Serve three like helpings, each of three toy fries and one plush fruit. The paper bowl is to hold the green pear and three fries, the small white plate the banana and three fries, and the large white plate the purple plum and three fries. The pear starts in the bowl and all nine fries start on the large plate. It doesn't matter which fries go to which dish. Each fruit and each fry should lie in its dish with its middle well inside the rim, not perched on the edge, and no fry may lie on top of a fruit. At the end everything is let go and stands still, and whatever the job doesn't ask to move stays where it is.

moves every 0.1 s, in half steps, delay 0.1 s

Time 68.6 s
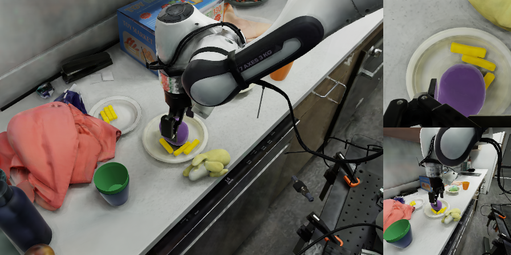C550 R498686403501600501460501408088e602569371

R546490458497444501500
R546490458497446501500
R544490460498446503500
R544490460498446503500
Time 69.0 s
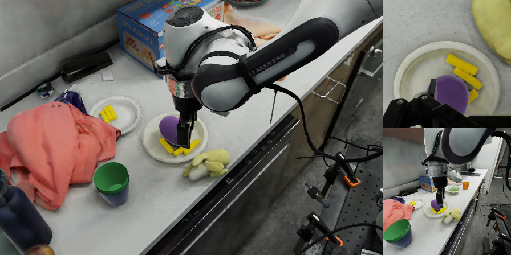C550 R503685398501600500488500401088e606566368

R545490463499446502500
R545488463499446502500
R543488462499446502500
R543488462498458503500
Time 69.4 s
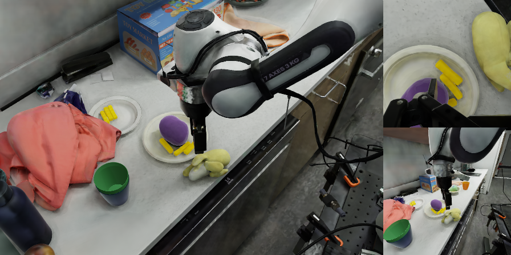C550 R508684393502600500516500401088e610564364

R541490465498472503500
R538490470501484503500
R534492475501490503500
R528492478501494503500
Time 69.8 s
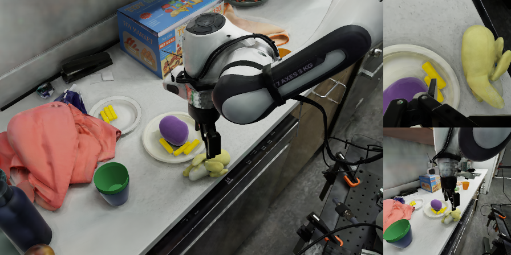C550 R513683389502600500529500404088e614562359

R526494479
R522494481498496503500
R521494480
R520494482
